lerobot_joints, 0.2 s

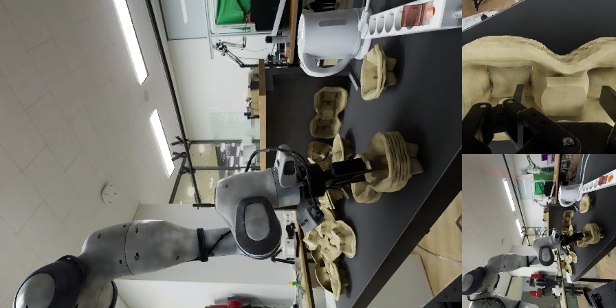R joints -13 13 -5 -160 6 182 2, 392 -138 56, 15 -6 -99, 44 90 1, 82. Camera -30 -588 298, 73 68 11, 7 9 -99
{"j1.pos": -12.8, "j2.pos": 13.3, "j3.pos": -4.7, "j4.pos": -159.6, "j5.pos": 6.0, "j6.pos": 182.3, "j7.pos": 2.3, "grip.pos": 93}

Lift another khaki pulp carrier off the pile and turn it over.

{"j1.pos": -10.7, "j2.pos": 10.2, "j3.pos": -7.3, "j4.pos": -160.6, "j5.pos": 4.8, "j6.pos": 180.6, "j7.pos": 2.4, "grip.pos": 93}
